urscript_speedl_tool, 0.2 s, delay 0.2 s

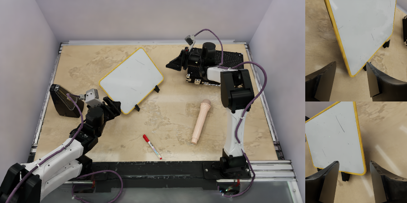R 88 837 679, -94 12 32, 33 56 76, 55. L -185 846 447, 11 33 94, 87 -49 7, 55. Camera 959, 0 88 48, 100 0 0

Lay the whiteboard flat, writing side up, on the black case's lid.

speedl(in_tool([-0.014, 0.035, 0.054, 0.20, -0.08, 0.02]), a=5) # right
rq_move(97) # right
speedl(in_tool([-0.026, -0.020, 0.009, 0.05, 0.06, -0.10]), a=5) # left
rq_move(97) # left
